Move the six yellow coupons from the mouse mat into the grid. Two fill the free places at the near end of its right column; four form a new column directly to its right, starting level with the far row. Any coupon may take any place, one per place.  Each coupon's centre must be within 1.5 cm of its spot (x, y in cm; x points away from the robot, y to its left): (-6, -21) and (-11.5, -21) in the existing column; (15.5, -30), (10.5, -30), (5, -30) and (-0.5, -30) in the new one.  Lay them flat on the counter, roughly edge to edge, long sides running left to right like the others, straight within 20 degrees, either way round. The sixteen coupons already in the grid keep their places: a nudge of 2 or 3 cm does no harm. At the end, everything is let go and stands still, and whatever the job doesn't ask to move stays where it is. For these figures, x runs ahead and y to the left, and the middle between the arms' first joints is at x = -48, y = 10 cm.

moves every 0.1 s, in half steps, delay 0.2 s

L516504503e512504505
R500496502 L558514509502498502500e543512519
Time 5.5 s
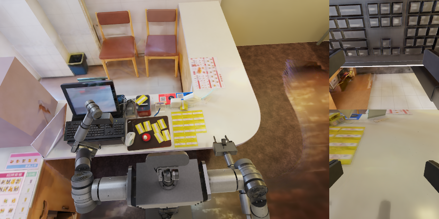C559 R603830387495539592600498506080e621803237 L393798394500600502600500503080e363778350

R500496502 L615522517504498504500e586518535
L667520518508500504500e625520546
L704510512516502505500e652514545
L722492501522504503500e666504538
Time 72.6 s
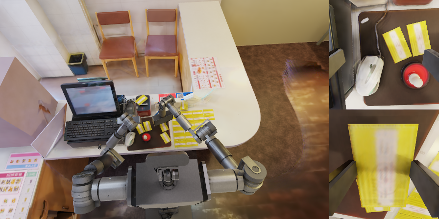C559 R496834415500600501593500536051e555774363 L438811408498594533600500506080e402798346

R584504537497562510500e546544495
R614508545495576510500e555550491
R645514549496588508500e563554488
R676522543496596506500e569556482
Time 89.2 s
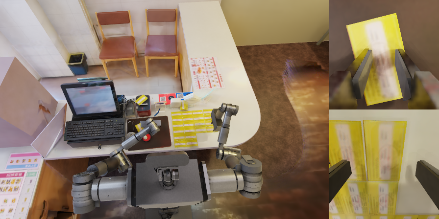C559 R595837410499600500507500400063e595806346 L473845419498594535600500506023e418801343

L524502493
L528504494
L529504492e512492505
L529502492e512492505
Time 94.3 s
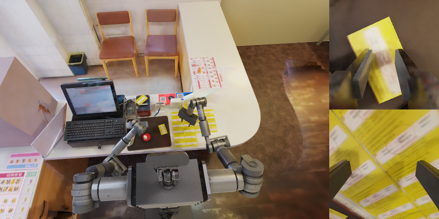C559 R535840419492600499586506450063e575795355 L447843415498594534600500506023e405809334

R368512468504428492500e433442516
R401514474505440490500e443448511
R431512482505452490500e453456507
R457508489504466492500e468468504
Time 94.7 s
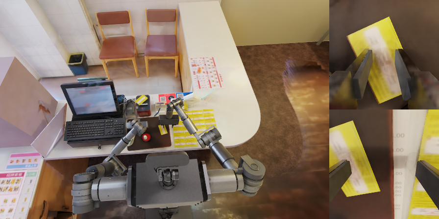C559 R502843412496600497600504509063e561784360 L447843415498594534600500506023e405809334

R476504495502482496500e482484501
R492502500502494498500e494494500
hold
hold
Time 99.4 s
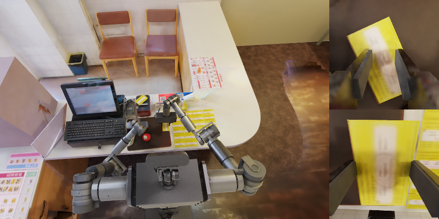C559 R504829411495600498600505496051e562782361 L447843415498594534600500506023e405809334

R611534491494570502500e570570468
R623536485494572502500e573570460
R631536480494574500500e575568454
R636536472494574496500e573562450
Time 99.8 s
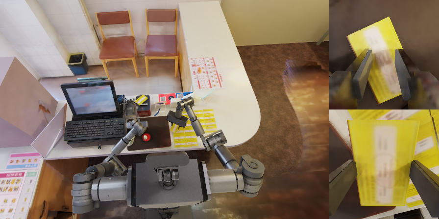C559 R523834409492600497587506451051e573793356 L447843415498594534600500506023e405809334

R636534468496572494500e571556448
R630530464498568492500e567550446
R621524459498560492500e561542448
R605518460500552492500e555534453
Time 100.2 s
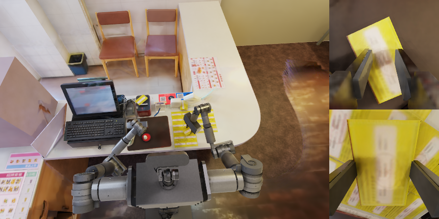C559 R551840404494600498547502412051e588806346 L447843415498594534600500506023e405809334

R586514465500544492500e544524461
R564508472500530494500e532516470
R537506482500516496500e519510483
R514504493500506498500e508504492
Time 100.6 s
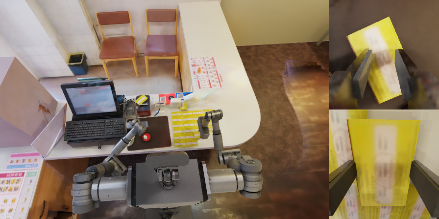C559 R571843396499600500512500401050e598812338 L447843415498594534600500506023e405809334

hold
hold
hold
hold
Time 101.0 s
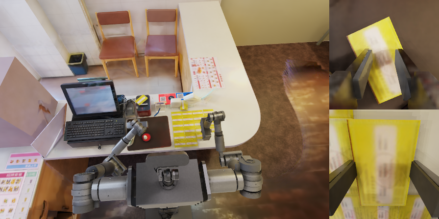C559 R574844395500600500507500400050e600813336 L447843415498594534600500506023e405809334

R500508500
R500514500
R500510500
R500504500500500500514
R500500500500500500512
hold
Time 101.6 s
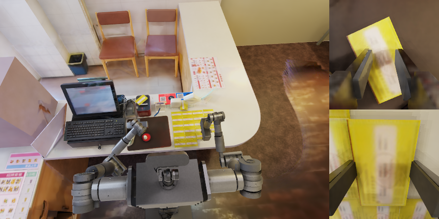C559 R574845395500600500507500400055e600814335 L447843415498594534600500506023e405809334

hold
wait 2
R500466500
R500430500
R500452506
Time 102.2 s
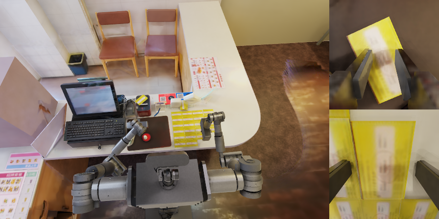C559 R574845394500600499507499400063e600813335 L447843415498594534600500506023e405809334

R500486506
hold
hold
L500502502
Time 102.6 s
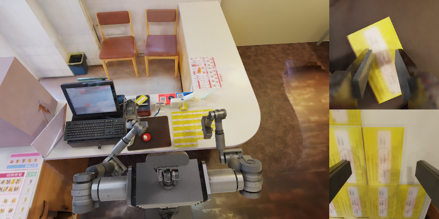C559 R575837395501600500507500400063e600811340 L447843415498594534600500506023e405808334

L498502502
L498502502
L498502504
L496502504e484494507
L496504504e481494509
L494504506
L496502504
L498502504
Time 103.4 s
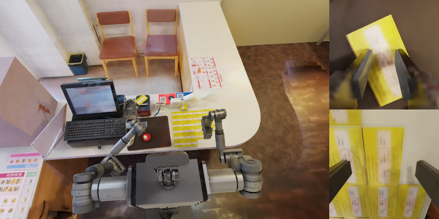C559 R575837395501600500507500400063e600811340 L446845415499594533600500505023e403808334

L498502504
L498502502
L498504502
L500504502
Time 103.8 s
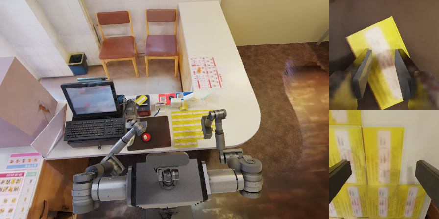C559 R575837395501600500507500400063e600811340 L446845415499594533600500505023e402808335

L500506500
L500506500e488496503
L498506500e486496505
L496506502
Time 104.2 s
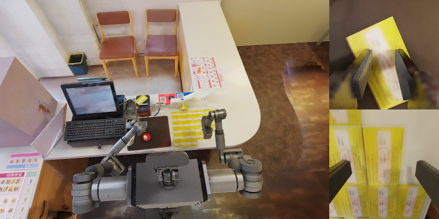C559 R575837395501600500507500400063e600811340 L446845416499594534600499505023e402808335

L498506500
L500504500
L500506500
L500500500
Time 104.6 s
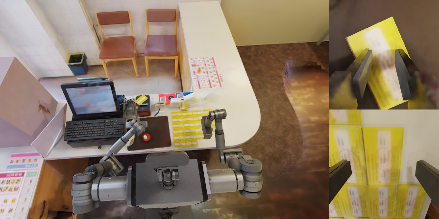C559 R575837395501600500507500400063e600811340 L446845417499594534600499505023e400807336

L500500500
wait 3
L500504500
L510504505
L521504509
L525502512
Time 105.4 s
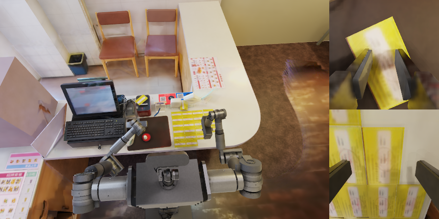C559 R575837395501600500507500400063e600811340 L446845417498594534600500505023e401807336

L525502512
L527502512
L527502512
L527502510e503484520
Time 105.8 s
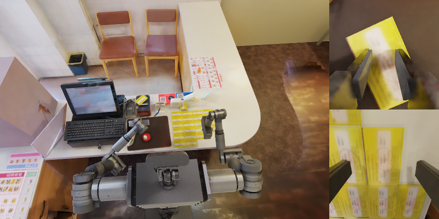C559 R575837395501600500507500400063e600811340 L451845421498594535600500506023e405805339

L524510505e499486518
L520504507
L524502505
L528502506
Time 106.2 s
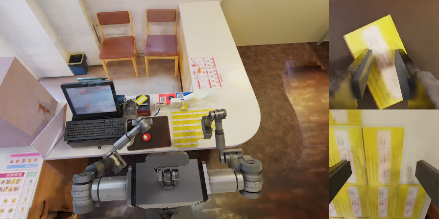C559 R575837395501600500507500400063e600811340 L456845423498594534600500506023e407802342

L530502506
L530502504e509488515
L530502504e509486515
L526502506
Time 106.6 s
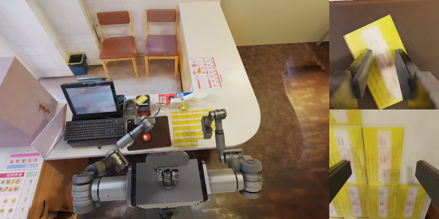C559 R575837395501600500507500400063e600811340 L461845424498594534600500506023e410801344

L520502503
L522502499
L526502496
L528502494
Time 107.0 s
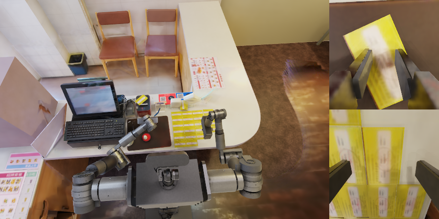C559 R575837395501600500507500400063e600811340 L466845425498594534600500506023e413799346

L528502494
L530502494
L530504494e512492507
L528502496e511490509
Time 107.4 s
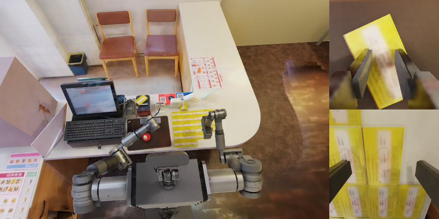C559 R575837395501600500507500400063e600811340 L473845424498594534600500506023e418797347

L518502497
L521502491
L525502487
L527502486
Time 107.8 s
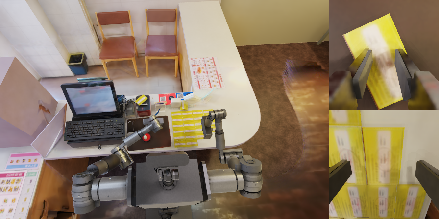C559 R575837395501600500507500400063e600811340 L477845423498594534600500506023e420796347

L527502486
L527504484
L525504485
L525504485
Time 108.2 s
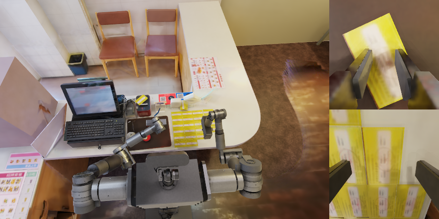C559 R575837395501600500507500400063e600811340 L483845420498594535600500505023e424796347

L519502487
L519502485
L521504483
L523504479
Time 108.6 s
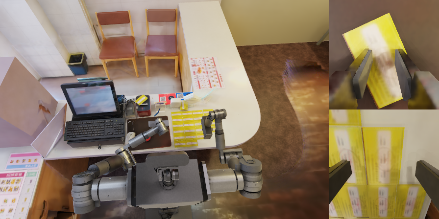C559 R575837395501600500507500400063e600811340 L488845418498594535600500506023e428796346

L521504479
L521504479
L521502479
L513504487
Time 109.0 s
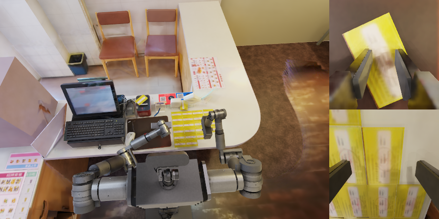C559 R575837395501600500507500400063e600811340 L493845414499594535600500505023e431796344

L506456494
L500408498
L506434504
L506482504
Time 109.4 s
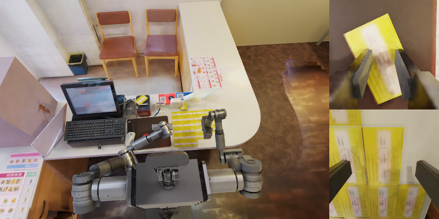C559 R575837395501600500507500400063e600811340 L493838410497595533600501506023e433796344

hold
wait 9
L490492501e496502500
L462476506e484508499
L423458509498502500500e466516496
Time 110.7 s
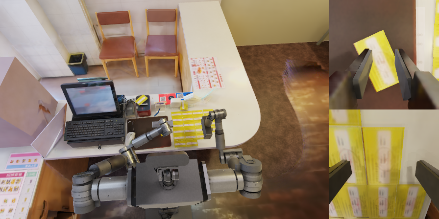C559 R575837395501600500507500400063e600811340 L494834412498594534600500505023e433794346

L385446509e452522493
L357436505e444526491
L342436498e441524488
L340440488e443522489
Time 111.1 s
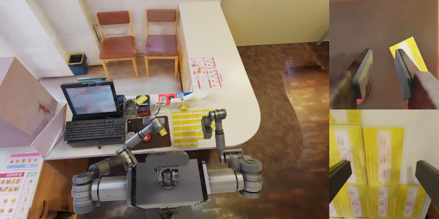C559 R575837395501600500507500400063e600811340 L471822413498595532600501503022e425797345

L355448481504496498500e449520487
L385462479504494500500e459514489
L429480484e474508494
L472492494e490504497
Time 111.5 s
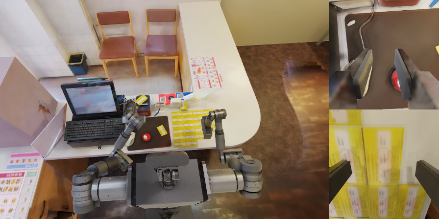C559 R575837395501600500507500400063e600811340 L443812410498594534600500504022e416801343

L494498500
hold
hold
hold
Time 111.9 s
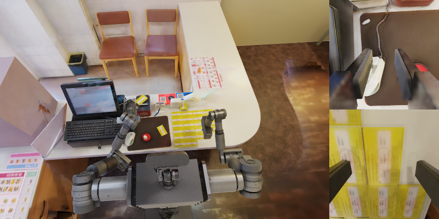C559 R575837395501600500507500400063e599811340 L437810408498594534600500506022e413801342

R494500502500498502500e498498502
R479502509500488502500e490496507
R459504516500476502500e481492515
R437504522498466506500e471486522
R420504527498454506500e462482528
R406502528500446506500e456478529
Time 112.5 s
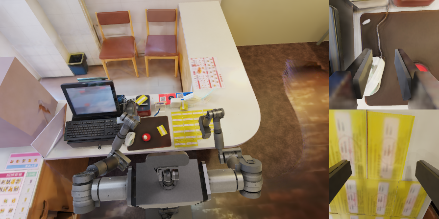C559 R568839397498600498523499403063e596809342 L437810408498594534600500506022e413801342

R392502526502442508500e452474531
R382502525502436506500e448468533
R379502521502432504500e444462537
R377500517502430504500e442458535
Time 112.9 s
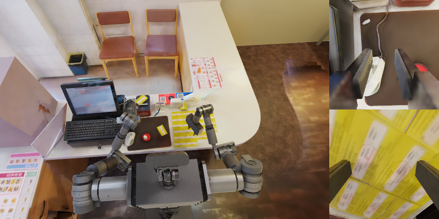C559 R549840402494600497558501419063e588805347 L437810408498594534600500506022e413801342

R381502511504428504500e440456532
R385502507504430502500e440454528
R394504504504432500500e440452526
R402502504506436498500e443450523
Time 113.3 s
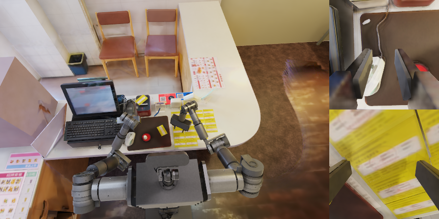C559 R520842406493600495595505468063e575796355 L437810408498594534600500506022e413801342

R416504503506440496500e447452519
R428504504506444496500e451454515
R440504504504452496500e455458511
R452504503504458494500e459460508
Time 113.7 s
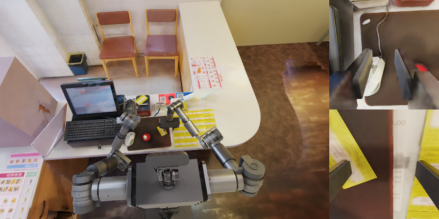C559 R502843407496600496599505515063e564786359 L437810408498594534600500506022e413801342

R464504506506464494500e468468506
R472502506504472496500e476474505
R482502505502480498500e482482503
R490500503502488498500e490490499
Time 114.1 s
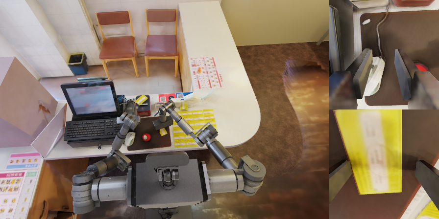C559 R494845408499600498592501540063e557780361 L437810408498594534600500506022e413801342

Re496496500
hold
hold
hold
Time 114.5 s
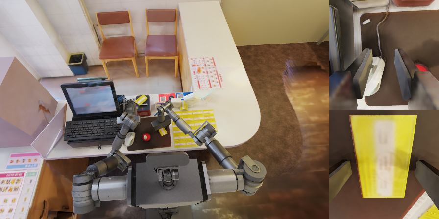C559 R492845408500600499589500546063e555777361 L437810408498594534600500506022e413801342

hold
R500502500
R500504500
R500504498
R500506500
R502506500
R502506500
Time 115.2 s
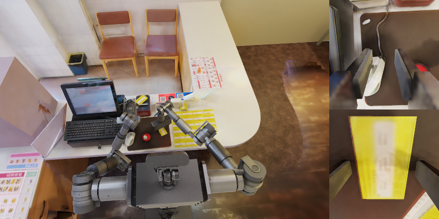C559 R492845409500600500589500546063e555777361 L437810408498594534600500506022e413801342

R500504500
R500502500
R502506500
R500506500e493506490
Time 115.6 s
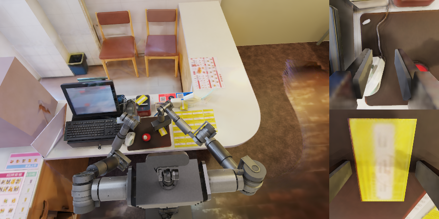C559 R492846409500600500589500547063e554777361 L437810408498594534600500506022e413801342

R500504502e493506490
R496506496
R500506498
R500506498
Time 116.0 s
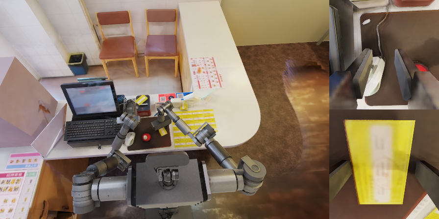C559 R492846409501600500588499547063e554778360 L437810408498594534600500506022e413801342

R500500500
R500500500
R500502498
hold
R500502498
R500502500
R500502500500500500483
R502502500500500500483
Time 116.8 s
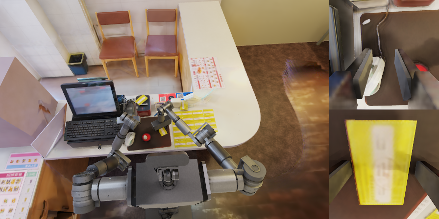C559 R492846409500600500588500547062e554778359 L437810408498594534600500506022e413801342

R502502500500500500494
R500502500500500500495
R500500500500500500495
R500500500500500500505
R504468500
R506434500
R506422504
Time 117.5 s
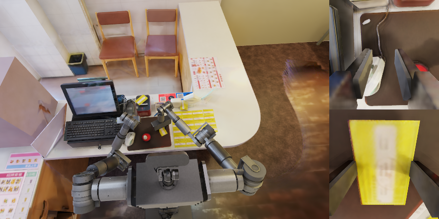C559 R492845408501600499588500547051e554777360 L437810408498594534600500506022e413801342

R506422504
R506422504
R506422506
R502454506
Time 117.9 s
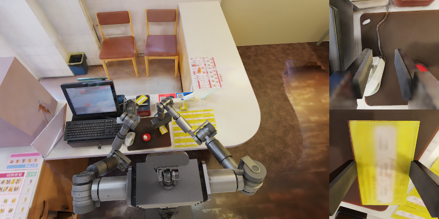C559 R493829407501600499588500548050e554774362 L437810408498594534600500506022e413801342

R500486504e494496498
hold
hold
hold
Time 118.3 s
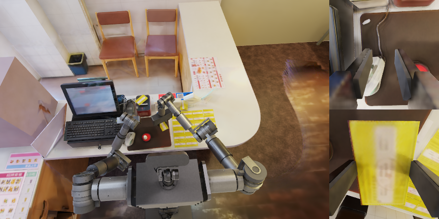C559 R494822409501600500588499547050e554771364 L437810408498594534600500506022e413801342

hold
R502502500500502500500e500502500
R508504498498510502500e506510498
R518508497498520504500e516522497
R526514494498528506500e524534493
R539520492496536506500e533544490
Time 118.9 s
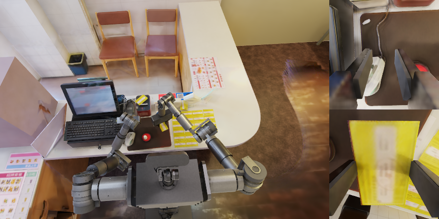C559 R494822408499600500590501543050e555773363 L437810408498594534600500506022e413801342

R551524491494544506500e539550486
R563526490492550506500e545556483
R573530488492556506500e552562475
R585534485494562504500e558568469
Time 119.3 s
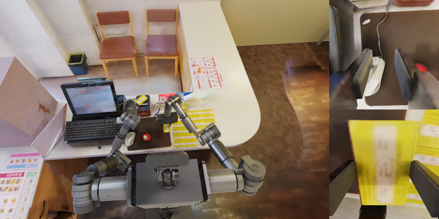C559 R505826406494600497599507509051e563784360 L437810408498594534600500506022e413801342

R595538480494566502500e562570462
R606540476492570502500e565568456
R614540471492570500500e565566450
R618538465494570496500e565562444
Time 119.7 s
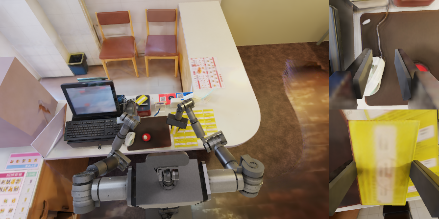C559 R524832402489599496591508458051e575797353 L437810408498594534600500506022e413801342

R619536459494570494500e566556442
R617532453496568494500e566550440
R613528453498564492500e562544438
R607526452499558490500e556536441
